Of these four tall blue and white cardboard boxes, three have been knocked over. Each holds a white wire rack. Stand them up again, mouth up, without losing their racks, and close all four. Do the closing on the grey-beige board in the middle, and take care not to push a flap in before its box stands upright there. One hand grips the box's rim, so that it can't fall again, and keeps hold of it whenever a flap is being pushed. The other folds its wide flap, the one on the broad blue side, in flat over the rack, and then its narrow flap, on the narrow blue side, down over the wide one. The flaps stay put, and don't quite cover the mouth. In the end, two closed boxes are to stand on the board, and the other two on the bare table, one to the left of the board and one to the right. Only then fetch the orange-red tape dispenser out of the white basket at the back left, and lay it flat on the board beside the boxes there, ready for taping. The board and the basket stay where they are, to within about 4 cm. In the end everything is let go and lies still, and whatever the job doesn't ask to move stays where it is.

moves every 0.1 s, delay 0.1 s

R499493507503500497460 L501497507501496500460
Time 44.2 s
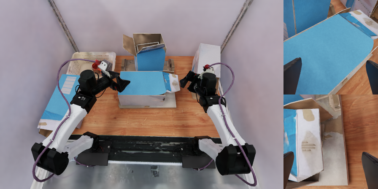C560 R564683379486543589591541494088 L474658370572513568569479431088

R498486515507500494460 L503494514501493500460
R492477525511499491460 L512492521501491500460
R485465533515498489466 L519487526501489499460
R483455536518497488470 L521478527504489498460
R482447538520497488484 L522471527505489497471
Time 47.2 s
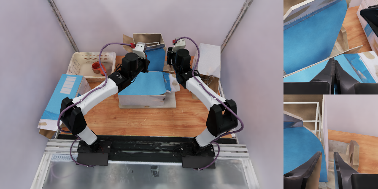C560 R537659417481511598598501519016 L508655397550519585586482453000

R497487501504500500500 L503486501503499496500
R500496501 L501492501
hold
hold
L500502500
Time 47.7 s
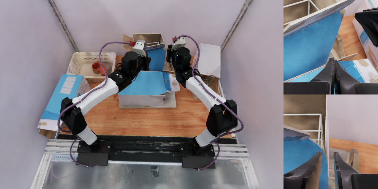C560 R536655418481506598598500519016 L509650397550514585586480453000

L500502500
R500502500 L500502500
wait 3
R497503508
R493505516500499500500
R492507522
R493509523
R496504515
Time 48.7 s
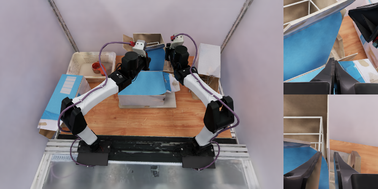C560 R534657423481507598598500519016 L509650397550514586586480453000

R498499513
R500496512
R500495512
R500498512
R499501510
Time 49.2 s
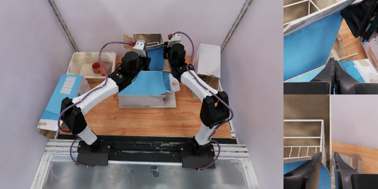C560 R532658428481507598598500519016 L509650397550514586586480453000

R499500509
R499501508502499501493
R499502507501499501493
R500502505501499501495
R501500503
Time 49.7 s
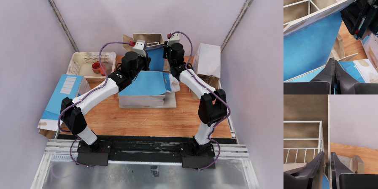C560 R532660431482508598598499518009 L509650397550514586586480453000

R501498502
R501498501
R501498501
R501498501
R501498501501499501491
R501499501501499501491
hold
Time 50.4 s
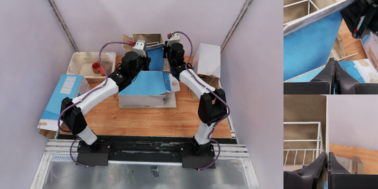C560 R532660431482507598598500518003 L509650397550514586586480453000

hold
hold
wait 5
R499502500 L499500515499502501500
R499503500 L498500530498504502500
R499503500 L497499529498504502500
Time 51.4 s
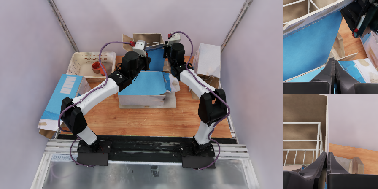C560 R532660431481506598598500519003 L510651398550515585586480453000

R499503500 L492493528498502502500
R499503500 L491486520
R499503499 L493476521
R499503499 L492475525
R500503500 L489487529498501502500
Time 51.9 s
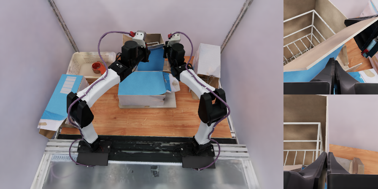C560 R532660431481506598598500519003 L508646409551516584585479452000

R500503499 L487498532496501503500
R499503499 L489508532493501505500
R500503499 L490514532491502506500
R500503500 L491518531491501506500
R500502500 L492522529491501506500
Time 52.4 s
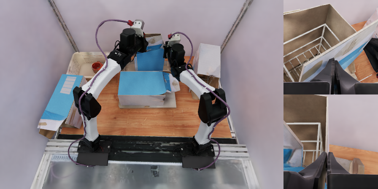C560 R532660431481505598598500519003 L506644422550521584586479454000

R500502499 L493529525491501506500
R500502499 L494530523492501506500
R500502500 L494532520492501506500
R500503500 L495530518493501505500
R500502499 L496529515495501504500
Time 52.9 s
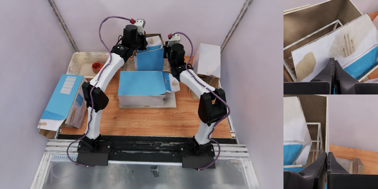C560 R532660431481505598598500519003 L505654432548532581588480456000

R500502499 L497528513496501503500
R500502499 L497523509
R500502500 L497522507
R500502500 L496520505
R500502500 L495515504500500500500
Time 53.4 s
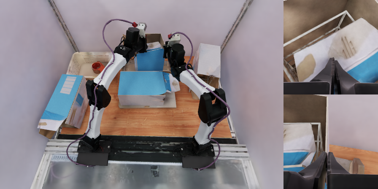C560 R532660431481505598598500519003 L506662435548536580588481456000

R500502500 L493517499496500502500
R500502500 L492519497494501503500
R500502500 L491504495496500502500
R500502500 L490489493498500501500
R500502500 L489483492499500501500
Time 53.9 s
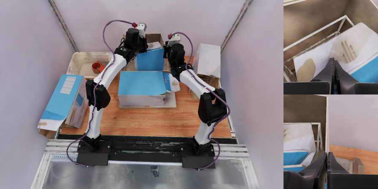C560 R532660431481505598598500519003 L506662436548534581588481456000

R500502500 L486470488502500499500
L484456486507499496500
R500502500 L478451476508499494500
L472446466509498493500
L473446467510498493500
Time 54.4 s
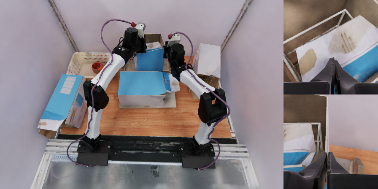C560 R532660431481505598598500519003 L503660431548537580588481456000

L473449467511497492500
L473459468510497491500
L474474470507497493500
L473480469506497492500
L473481468506497491500
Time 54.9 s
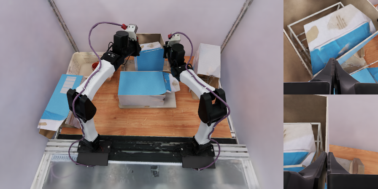C560 R532660431481505598598500519003 L494650416548530582587479456000

L474485470506497492500
L471488472505497491500
L469491475505498490500
L471496480504499491500
L470502490503500491500
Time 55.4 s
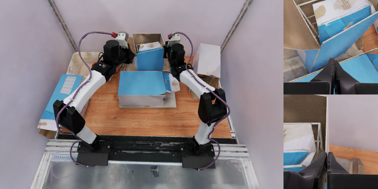C560 R532660431481505598598500519003 L485652405547528584588475459000

L470505500503501490500
L473507503503501491500
L474508513502500492500
L479504519502501492500
L483499522503502492500
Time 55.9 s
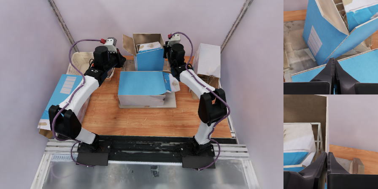C560 R532660431481505598598500519003 L472659407546527585587468463000

L491502532501502493500
L496502538499502494500
L502493538501503494500
L503484533503503494500
L503482525504502494500
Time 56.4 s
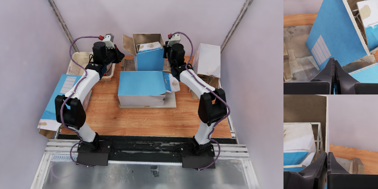C560 R532660431481505598598500519003 L470663419547527584585463464000

L502482522504502495500
L501485519503501496500
L501487516502501496500
L499489512502501497500
L498491510502501497500
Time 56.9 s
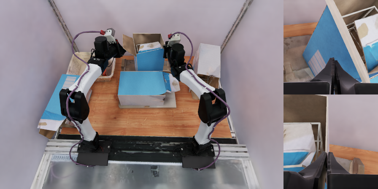C560 R532660431481505598598500519003 L472660427549524583584461462000

L497492509
L497492510
L497491511
L497492509
L497494505
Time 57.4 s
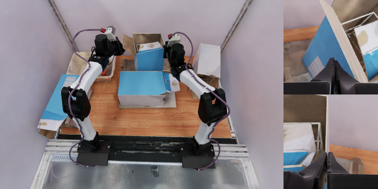C560 R532660431481505598598500519003 L472659430550523584583460461000

L496496502
L496496501
L496495502
L496495502
L496495502
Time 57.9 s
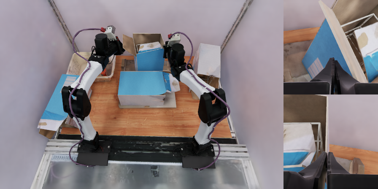C560 R532660431481505598598500519003 L472659431550523583583460461000

L498497501
hold
hold
hold
L484505496498501502500
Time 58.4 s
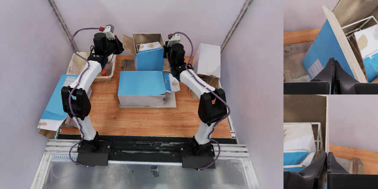C560 R532660431481505598598500519003 L471658431551522583582459461000

L468509491496502504500
L480505498498499502500
L500499504501495500500
L521490500502497500500
L530484496501499500500
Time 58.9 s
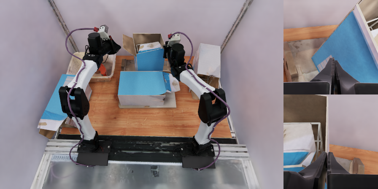C560 R532660431481505598598500519003 L465660432549525584583458464000

L525476498
L518474500501497500500
L520480501499496501500
L525488501498496501500
L530498502495497503500
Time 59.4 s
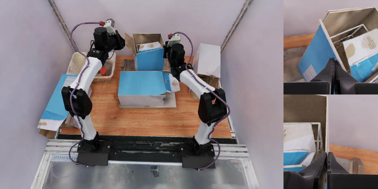C560 R532660431481505598598500519003 L475649431550521584582459461000

L531505503494497503500
L530510505492497504500
L529515505491497505500
L528519506491497506500
L527523506491497506500
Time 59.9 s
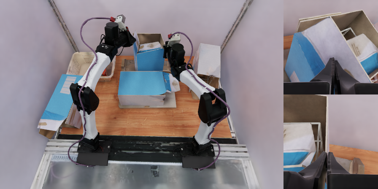C560 R532660431481505598598500519003 L488647434550526582583459462000

L523527507492497506500
L520530508492497505500
L515533508493498505500
L511534508494498504500
L506525505495498504500
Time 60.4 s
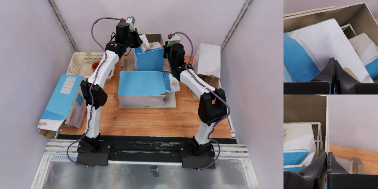C560 R532660431481505598598500519003 L498656437549534580585460465000

L503514502497498503500
L502505500499498502500
L501505498
L501505498
L501505498
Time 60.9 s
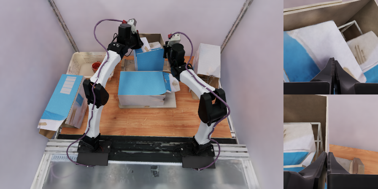C560 R532660431481505598598500519003 L498660439549537579585460466000

L501505498
L501505498
L500505498
L500505498
L500505498
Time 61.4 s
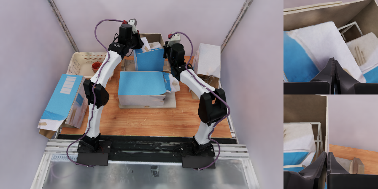C560 R532660431481505598598500519003 L499660439547537580586461467000

L499505498
R500486500504500501498 L495471487506501498500
R500472500509500503498 L491436477514503496500
R501469500510500503498 L483425456516505498500
R501466500511500504498 L477413442520507500500
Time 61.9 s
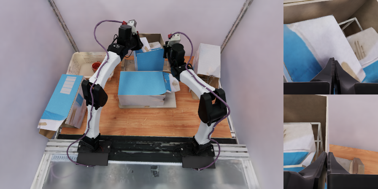C560 R532660431481505598598500519003 L498658435547537580586461467000

R501467500510500504498 L473419429521509502500
R501467500510500503498 L476426425522510503500
R501467500510500503498 L479443426521511503500
R501467500510500503498 L482460428519511504500
R502467500510500503514 L482472430517510505500
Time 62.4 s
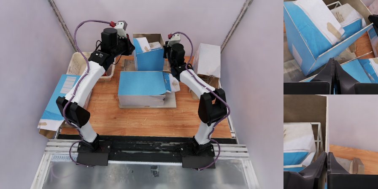C560 R532660431481505598598500519003 L486641407551530581585471456000

R503467500509500503512 L482474430517510505500
R504463499509500503511 L481473429517510504500
R505459498509501503500 L480474428518510503500
R507452490509501503500 L478479428517510503500
R509446482510501503500 L478486428515510504500
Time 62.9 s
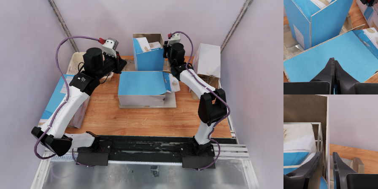C560 R532660431481506598598500519014 L477638377557523579582484445000

R510445469511499504500 L479491430514510504500
R510441459514496505500 L479495432513510504500
R510454441514487504500 L482497441512509503500
R509471430514479503500 L484496450510508502500
R510490425513471501508 L492501468506506503500
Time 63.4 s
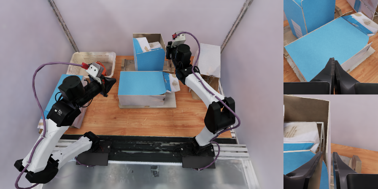C560 R534653418475504597597501525014 L466637349564512576576496436000

R512497425515468500508 L498509483500505505500
R512503425516466500513 L502511495498503505500
R507508423516465499508 L501505500499501504500
R505510422516464498513 L501496501
R504511421517465497509 L501492501
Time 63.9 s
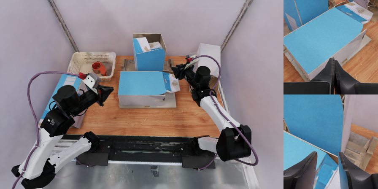C560 R543664391445502584584502554029 L465641341568515572573499432000

R504515422517466495506 L501490502503500499500
R503520421517467494500 L501489502503500499500
R502526428517469492500 L501489502503500499500
R502532434518471490500 L501489502503500499500
R498540452518475489500 L501489502503500498500
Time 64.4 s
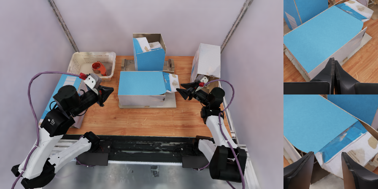C560 R548677365422497562562498578036 L465642342568516572573500431000

R496547467518478488500 L500489501503500498500
R490550487516481489500 L500490500503500498500
R489552502514484491500 L500492500502500498500
R486548512512486493500 L500495500
R482543515512486494500
